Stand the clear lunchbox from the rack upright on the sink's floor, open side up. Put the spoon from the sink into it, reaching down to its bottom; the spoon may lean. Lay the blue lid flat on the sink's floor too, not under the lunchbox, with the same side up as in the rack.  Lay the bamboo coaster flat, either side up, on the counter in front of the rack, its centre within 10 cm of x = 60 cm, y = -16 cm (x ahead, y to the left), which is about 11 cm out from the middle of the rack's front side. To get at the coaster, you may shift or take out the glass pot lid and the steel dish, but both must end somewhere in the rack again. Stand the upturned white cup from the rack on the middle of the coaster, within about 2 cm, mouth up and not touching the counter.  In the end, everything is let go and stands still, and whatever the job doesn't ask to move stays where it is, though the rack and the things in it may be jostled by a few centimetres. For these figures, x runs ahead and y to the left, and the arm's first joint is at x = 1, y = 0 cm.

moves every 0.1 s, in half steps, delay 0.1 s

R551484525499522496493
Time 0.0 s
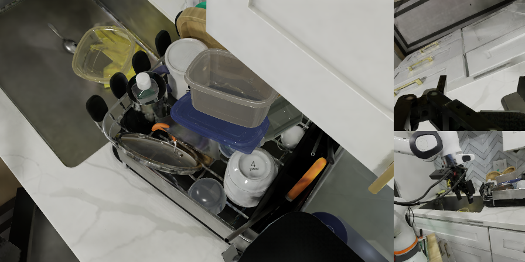C562 R406652300512599500476503597087e281573318

R602468549497542492493
R650452573497560491489
R677446585497568492494
R691446586497572492489
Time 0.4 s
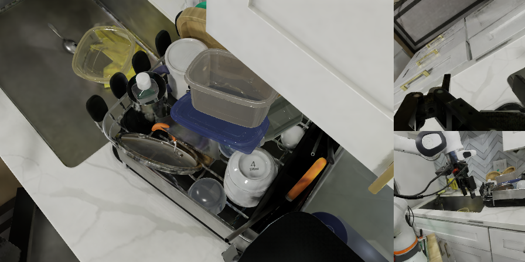C562 R417648307518598496496505600076e288570320

R696448584500574494493
R699448579500576494488
R698448575499576492493
R696448572499576492489
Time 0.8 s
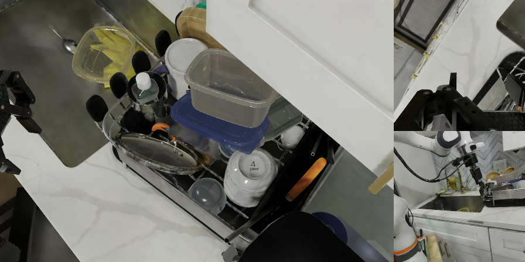C562 R442640321521597488531505595062e309564324

R694450570495576493494
R680462573496574495489
R670474576496570495495
R658492583496566495492
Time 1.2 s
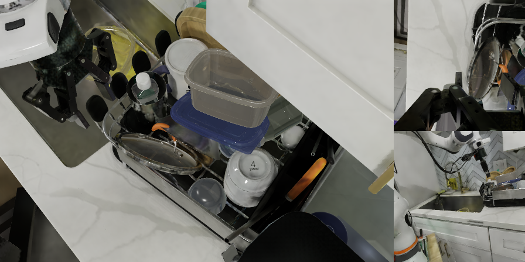C562 R465634332521596481559502581053e331563326

R647504589496562495495
R641510595496560495492
R640514598496560495495
R604508568497544497500
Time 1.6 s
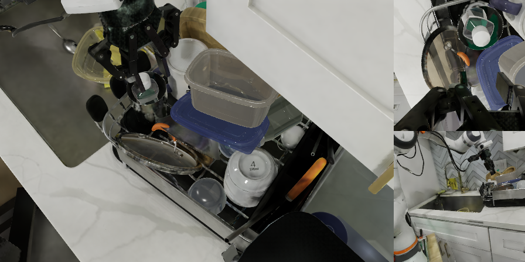C562 R486635348518595474582500557041e358571328

R572502536498530501500
R541494507498518501500
R522484490498512501500
R509478489496508501500
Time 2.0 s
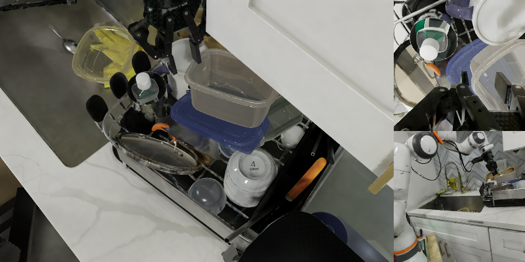C562 R497638356515595472589499546039e373580331

R503480490496506501500
R502488495
R502496499
hold
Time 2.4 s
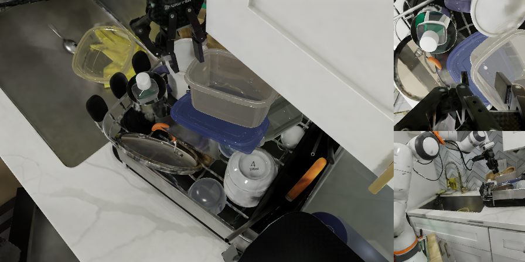C562 R497635354514594470590500543039e374581332

R500504500
hold
hold
hold
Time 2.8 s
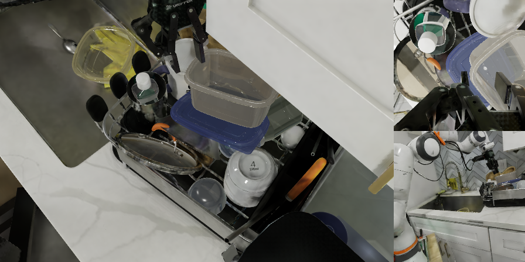C562 R498636355514594470590500543039e375582332

hold
R499518492
R501536485
R501554478
R504566475
R505564479
R504558482
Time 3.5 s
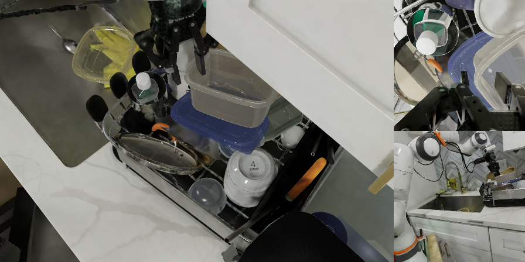C562 R498641352513594469591502542039e375582332

R502540489
R500524494
R499512498
R499506498
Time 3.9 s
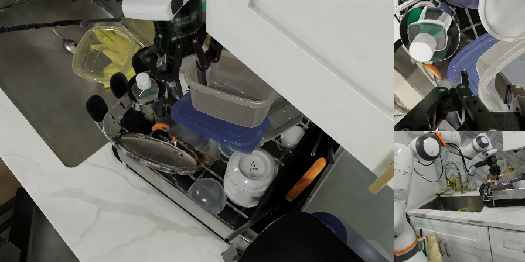C562 R498647350512594469591502542039e376582331

R499506498503498497460
R499506498503498497460
R497506497503498497464
R493502498502498499474
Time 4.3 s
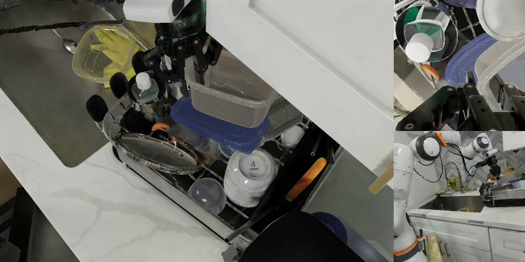C562 R499648350513594469590501543021e376582331

R492498501502498499484
R491496503502498499489
R495496504502498499489
R497498503503500501489
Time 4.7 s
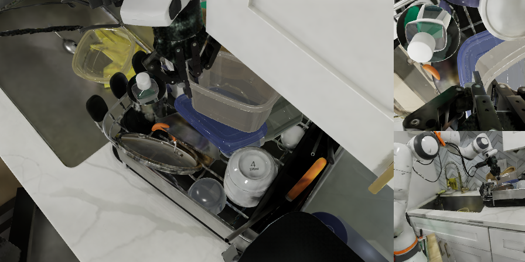C562 R499648349515594470590500543011e374581330

hold
hold
R501504502
R501504504
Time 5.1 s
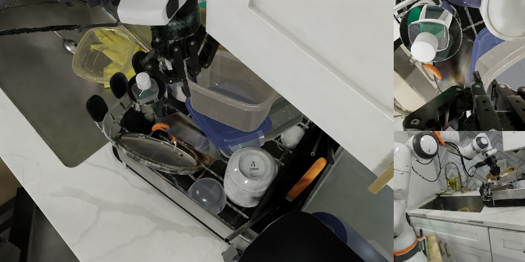C562 R498648349515594470590500543011e374581330

R501502504
R503502503
hold
hold
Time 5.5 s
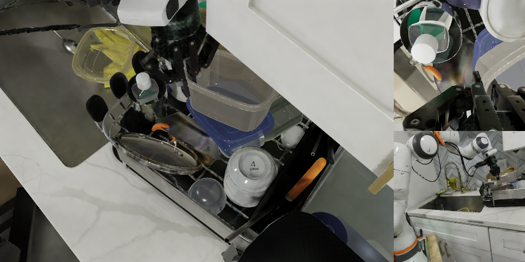C562 R498648350514594471590500543011e374581330

hold
hold
hold
hold
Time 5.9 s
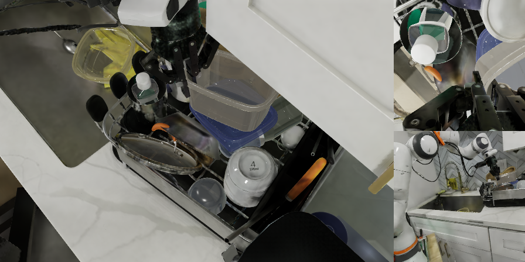C562 R498648350514595471590500543011e374581330

hold
hold
hold
hold
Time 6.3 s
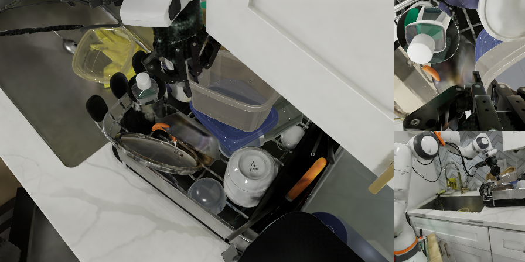C562 R499648350514595471590500543011e374581330

hold
hold
R494470494504496501490
R491440486510494499490
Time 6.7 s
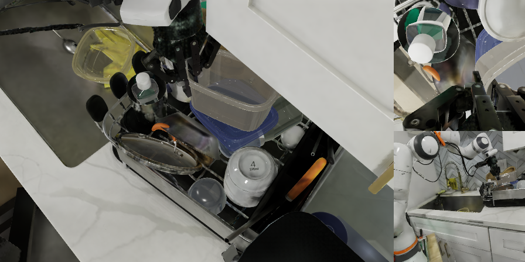C562 R499648350514595471590500543011e374581330

R475416488518492498490
R456402488522490497490
R415406511528486496490
R378418532535484496490
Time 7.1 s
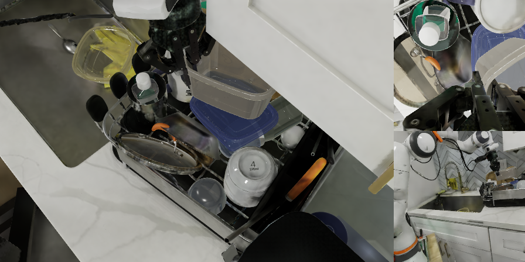C562 R497637350516597481588495547011e370578328

R350442561530486496490
R340462577525488493490
R338492601513494494490
R339514617504498494490
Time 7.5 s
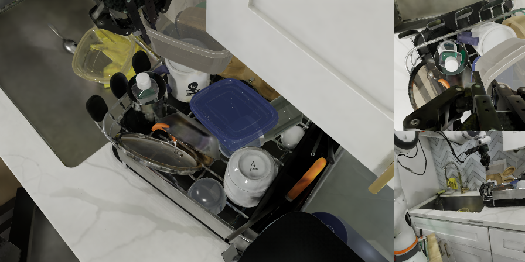C562 R480625363515599500584487553011e355569327

R346528630500502494490
R351534638499508492490
R362540633499510492490
R371544623499512492490
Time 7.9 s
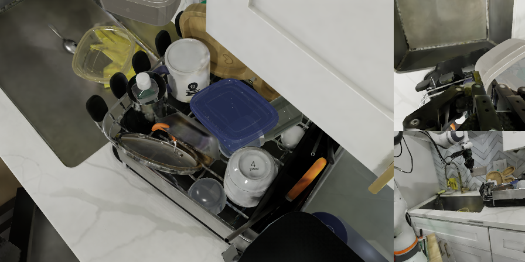C562 R458627386515599502581486557011e340565330

R398570597499512492490
R421594576500512494490
R458636544500512494490
R486668520499512492490
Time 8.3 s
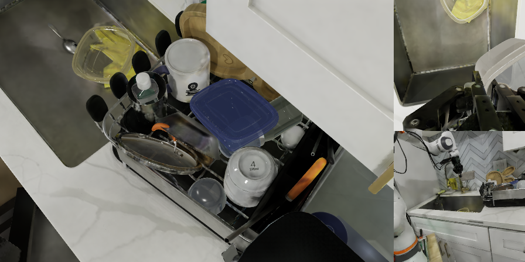C562 R442635406515599502581486556011e334564333

R510698499497510492490
R524716490497508492490
R532720483497508492490
R534720482500508494490
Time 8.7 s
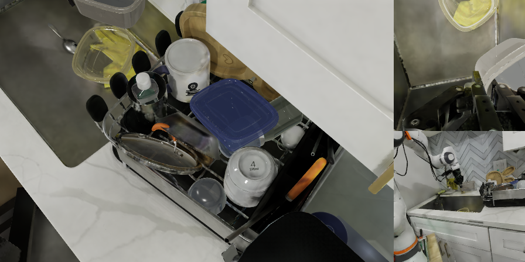C562 R441661408515599502582486555011e341565334

R538712476500506494490
R543706470500506494490
R547700465500506494490
R546698463502504495490
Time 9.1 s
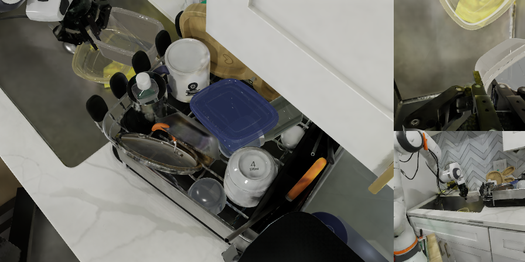C562 R447692405516599500583486554011e358572336

R547696465502504495490
R550694466502504495490
R538636482502504495490
R525580498504502494490
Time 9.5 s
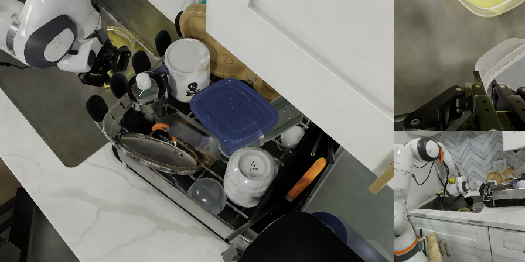C562 R453720398516599499583487554011e374583338

R513528508504502494490
R508496510504502492490
R502486506502502493490
R497490503502502493490
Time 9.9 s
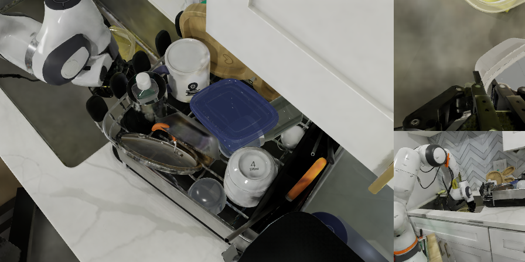C562 R456728398516599501583486553011e380589339

R495494498
R494494494
R490496491
R489496491
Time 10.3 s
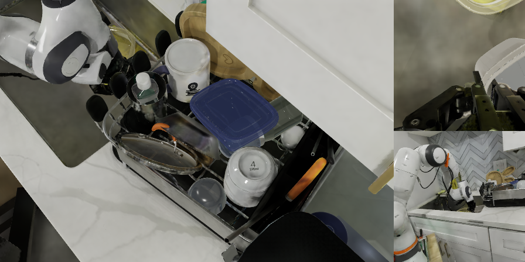C562 R457728399518598501583484553011e380589340

R491496493
R494498496
hold
hold
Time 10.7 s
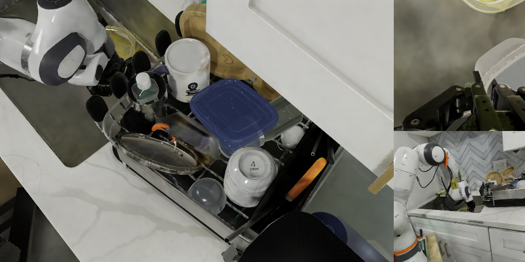C562 R456727398518598501584484552011e379588340

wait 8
R501530502
R501556504
R501576504
R502588506
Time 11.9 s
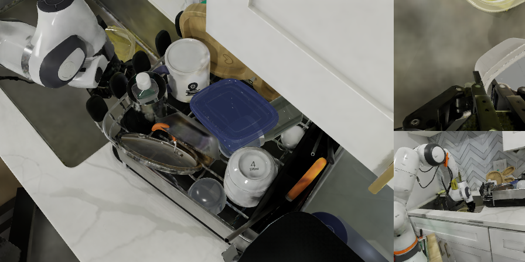C562 R455730397518598501584484553011e380589340

R507578508
R512566511
R515542512
R517524511
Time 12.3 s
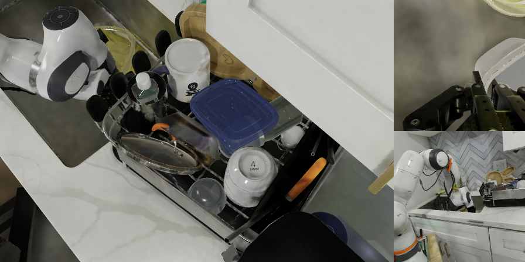C562 R454740397517598501584485553011e384594343

R514510510
R513506506
R511506507499500498535
R510508505499500498535
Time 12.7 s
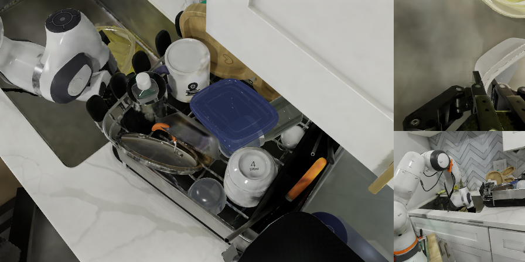C562 R455741397518598502584484553011e384596344

R508508506499500498534
R506506504500500500524
R503504503500500500515
R501502502500500500505
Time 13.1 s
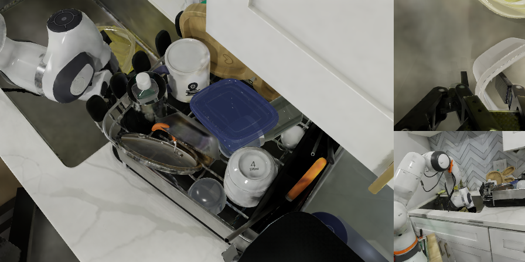C562 R456742398519598501583483553043e385597345

hold
hold
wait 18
R492464496
R486428496
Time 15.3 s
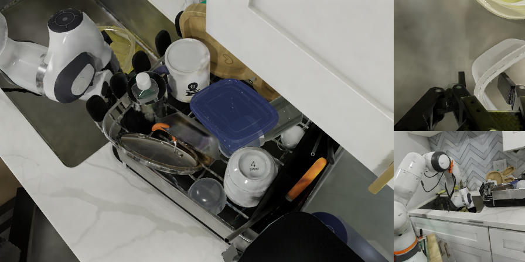C562 R456743398519598501583483553046e385597345

R454412514
R419408528499498503500
R372426551498494507506
R337446567498494507506
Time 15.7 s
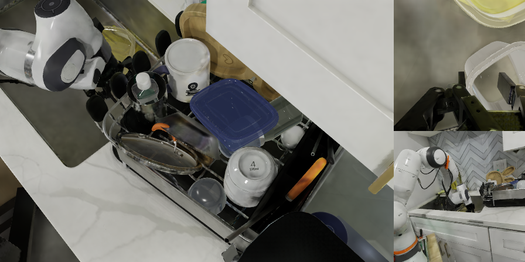C562 R452732402521598503582481554046e379590345

R320462579496492508510
R316468585496492508505
R327478592496492508508
R341484596496492506500
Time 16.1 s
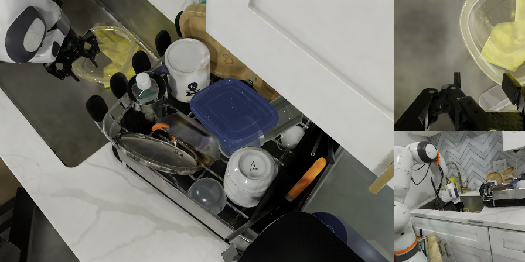C562 R427727416519598504579483559057e369582349

R355496605496494506507
R364508615494494508500
R388518623493494511505
R413524634489496512500
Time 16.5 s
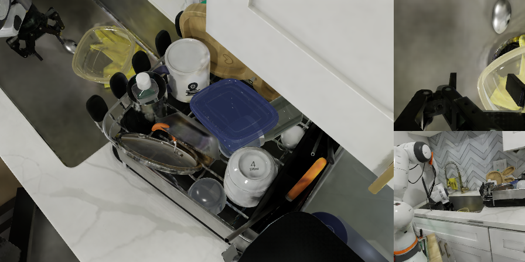C562 R404726432516599504576485563065e361581356

R444534644488500515500
R465544650488502519500
R482544614489504518500
R495540576493502515500
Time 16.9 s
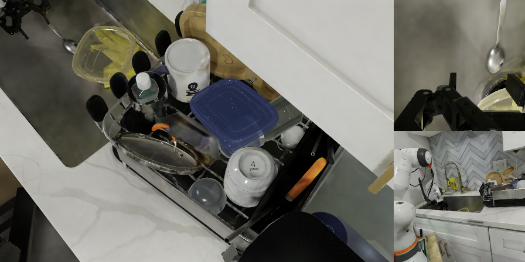C562 R394727450513599499576490565065e360586364

R502532542496500512500
R503522520497498510500
R498512513497498510500
R498508511497498510500
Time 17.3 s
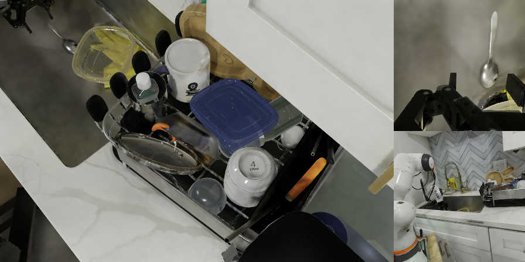C562 R394730456511599497577493564065e363591369

R497506510498496507500
R497506510500496506500
R497506503
R498504501
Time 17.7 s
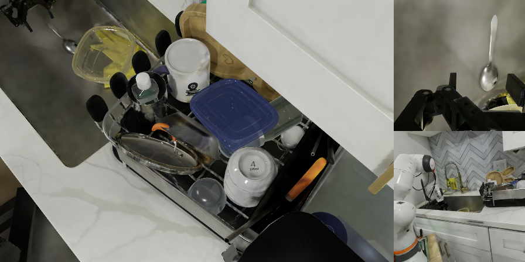C562 R394731457508600497576496564065e363593370

hold
hold
hold
hold
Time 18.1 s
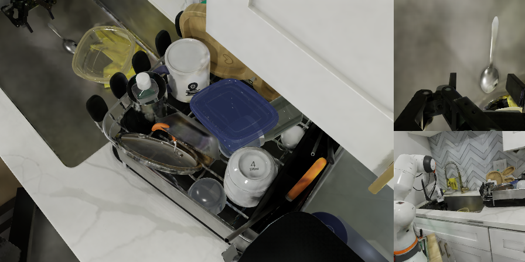C562 R394731458507600497576497565065e364594370

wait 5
R511524513499498498480
R522550528499496498480
R530572536499496498470
R535590541499494498481
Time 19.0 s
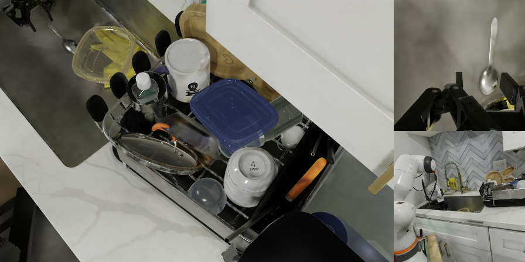C562 R394733459506600497576497565047e365595371

R533596539499494498484
R532596538501496496494
R526582531501496496493
R520570527502496493500
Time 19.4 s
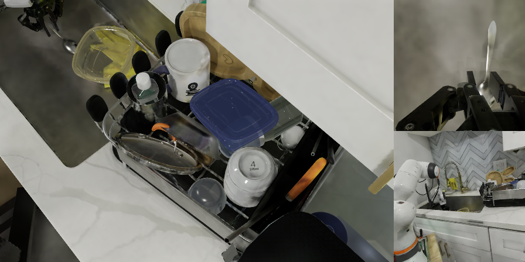C562 R397744461505600496576499565025e368604376

R516550522504496492500
R515534518504494492500
R514522516504496492500
R513516514504496492500
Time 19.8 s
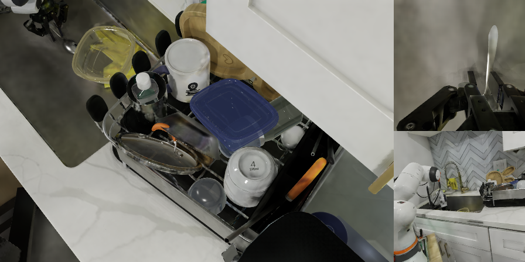C562 R398751463504600495576500565024e369610379

R512514511504496492500
R512514511504496492500
R511514509504496492500
R510514509504496492500
